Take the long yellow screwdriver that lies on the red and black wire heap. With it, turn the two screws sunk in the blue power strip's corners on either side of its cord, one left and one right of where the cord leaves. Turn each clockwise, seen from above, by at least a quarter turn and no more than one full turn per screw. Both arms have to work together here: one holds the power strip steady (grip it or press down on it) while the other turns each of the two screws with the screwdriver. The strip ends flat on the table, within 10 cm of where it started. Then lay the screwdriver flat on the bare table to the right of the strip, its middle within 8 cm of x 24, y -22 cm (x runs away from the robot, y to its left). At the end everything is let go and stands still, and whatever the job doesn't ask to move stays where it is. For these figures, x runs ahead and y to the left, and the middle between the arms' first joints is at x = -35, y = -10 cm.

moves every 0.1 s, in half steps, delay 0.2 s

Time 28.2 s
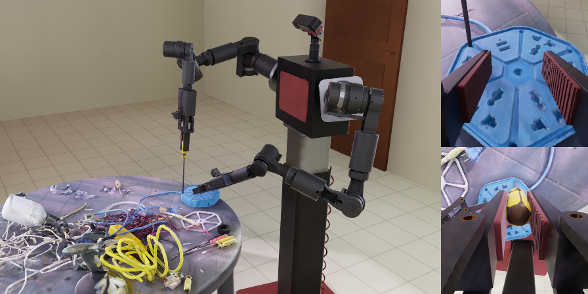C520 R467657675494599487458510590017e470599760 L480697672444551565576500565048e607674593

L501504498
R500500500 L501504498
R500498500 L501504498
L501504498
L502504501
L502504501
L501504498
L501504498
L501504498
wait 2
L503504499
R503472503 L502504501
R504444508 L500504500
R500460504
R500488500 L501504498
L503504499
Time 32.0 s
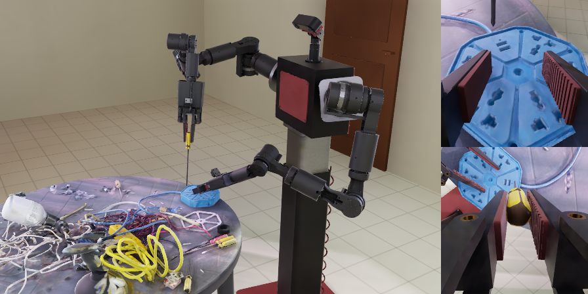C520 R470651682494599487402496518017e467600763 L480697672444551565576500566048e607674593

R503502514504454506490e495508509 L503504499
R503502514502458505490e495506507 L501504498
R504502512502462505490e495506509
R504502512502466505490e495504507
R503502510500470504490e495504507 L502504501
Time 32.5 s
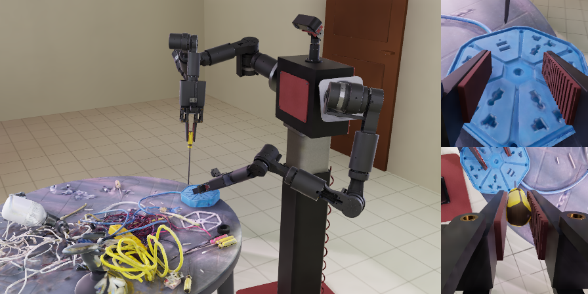C520 R471651686494599486404491473017e466601766 L480697672444551565576500565048e607674593

R502502507500476504490e496504505 L502504501
R502502505501484503490e499502502
R501500503502490501490e500500500 L501504498
Re500500500 L501504498
hold
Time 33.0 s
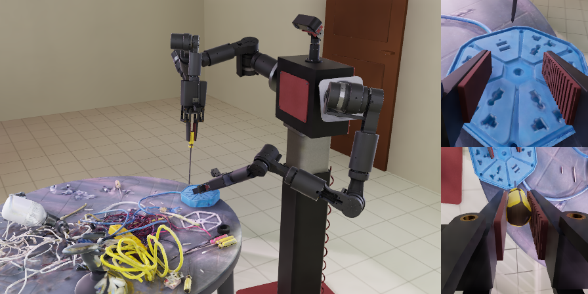C520 R472652688494599486413488451017e465602767 L480697672444551565576500565048e607674593

L502504501
L503504499
hold
L501504498
hold
L502504501
L502504501
L501504498
R501500503 L501504498
R502500505 L501504498
R502502507 L503504499
R502502505 L503504499
R502500505
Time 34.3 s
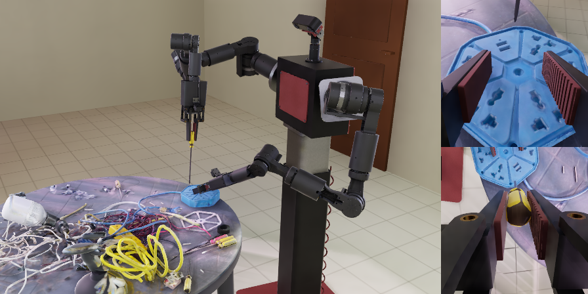C520 R472652689494599487414488450017e465602767 L480697672444551565576500565048e607674593

R503500503
R501502503
R501504503
R499504502
R499504502
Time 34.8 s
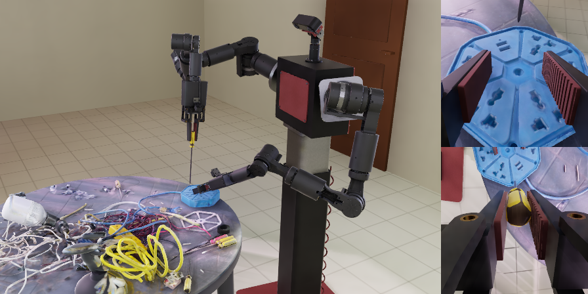C520 R473652689494599487414488450017e464603768 L480697672444551565576500565048e607674593

R501504503
R501504503
R501506503
R501506503
R500502500
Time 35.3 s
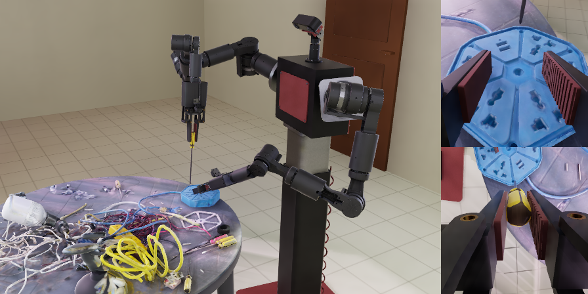C520 R473653690494599487414489450017e464604768 L480697672444551565576500565048e607674593

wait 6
L500504500
R502502501
R502504501 L501504498
R502504501 L501504498
R502504501 L503504499
R501506498 L503504499
R500506500 L500504500
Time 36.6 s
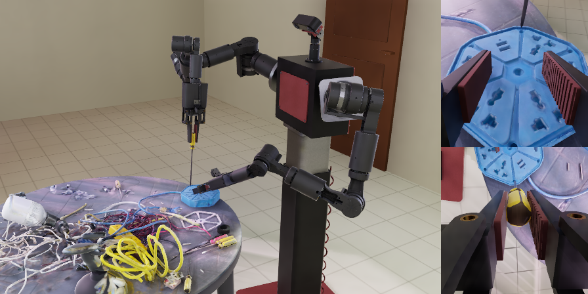C520 R473654690494599487414489450017e464605769 L480697672444551565576500565048e607674593

R500504500
R500504500 L501504498
R500506500 L503504499
R500506500 L503504499
R500504500 L501504498
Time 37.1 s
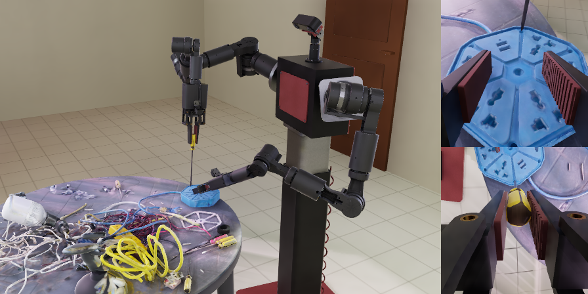C520 R473655690494599487414489450017e464605769 L480697672444551565576500565048e607674593

R500504500 L501504498
R500506500 L502504501
R500506500 L503504499
R500504500 L501504498
L501504498
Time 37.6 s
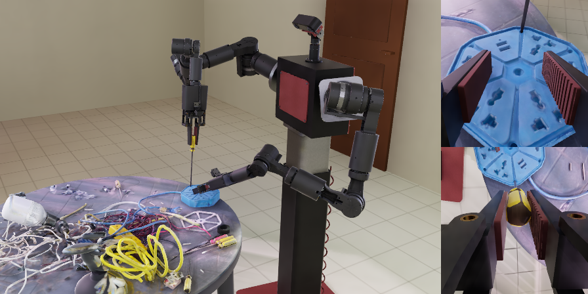C520 R473657690494599487414489450017e464606769 L480697672444551565576500565048e607674593

L503504499
R500498500 L502504501
R500496500
hold
L501504498
L501504498
L501504498
L501504498
L503504499
R500502500498544495490 L503504499
R500502500496588488490
R502502501494594487490
R500504500494596487490
R501504498494596487490
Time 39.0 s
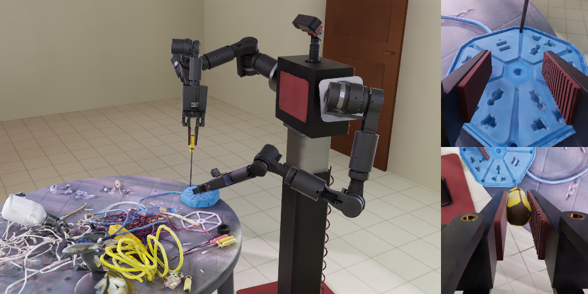C520 R473657690494599487402492483017e465608768 L480697672444551565576500566048e607674593

R501502498494594487490
R503502499494594487490
R503502499495596485490
R503504499495596485490
R503502499494596487490
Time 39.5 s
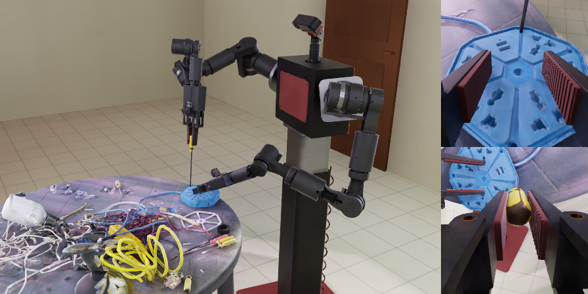C520 R473657690494599487437506578017e470616764 L480697672444551565576500566048e607674593

R503502499494594487490
R503502499494596487490
R503502499495596485490
R503502497495596485490
R503502497494596487490
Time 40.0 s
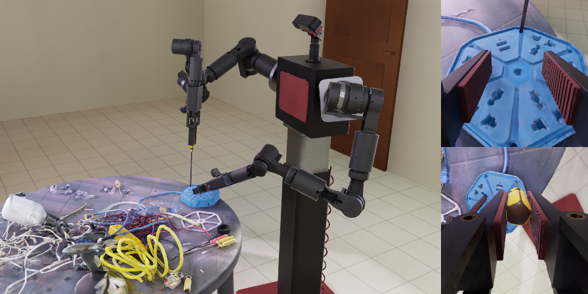C520 R473657690494599487519514597017e477622759 L480697672444551565576500566048e607674593

R501502496494596487490
R501502496492596486490
R501500496494596487490e530512483
R501502496496552492490e511504493 L501504498
R501502498498508499490
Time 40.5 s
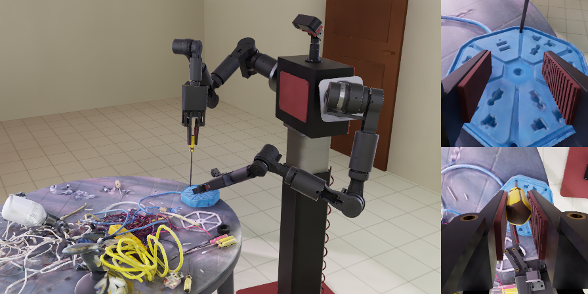C520 R473657690494599487595510530017e487627752 L480697672444551565576500566048e607674593

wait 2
R500500500 L502504501
hold
R500500500
L501504498
hold
L503504499
L502504501
hold
L501504498
L501504498
L503504499
hold
R499488502501498503490
R501476503501496503490 L500504500
R501470503500494504490
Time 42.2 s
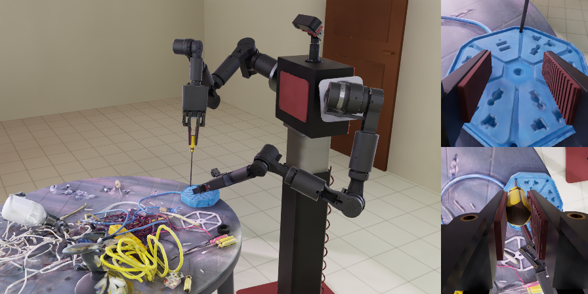C520 R473657690494599486598508517017e488628752 L480697672444551565576500565048e607674593

R501470503500494504490 L503504499
R502470501502494505490e483472500 L503504499
R502480501e482478504
R500492500502492507490 L501494492
R499496497503486514490 L501484485
